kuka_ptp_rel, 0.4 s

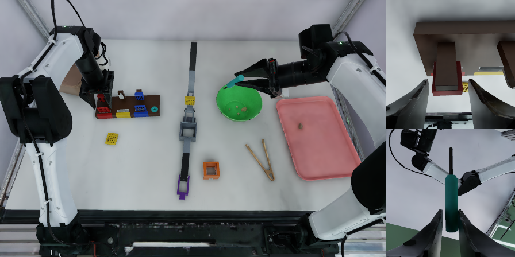R joints 3 101 88 -57 -61 89, 358 -125 266, 12 88 -47, -93 -6 -35, 15. L joints 0 140 125 -79 0 -3, 425 305 54, -6 -1 -100, 6 -100 0, 50. Camera 1 4 715, 44 -2 -90, 0 -100 2

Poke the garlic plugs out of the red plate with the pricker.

R: PTP_REL {A1 1.60, A2 0.79, A3 1.94, A4 -1.43, A5 1.38, A6 0.70}
R: GRIP(0.0)
L: PTP_REL {A1 -0.81, A2 -3.95, A3 -3.34, A4 1.95, A5 -0.60, A6 0.16}
L: GRIP(50.4)
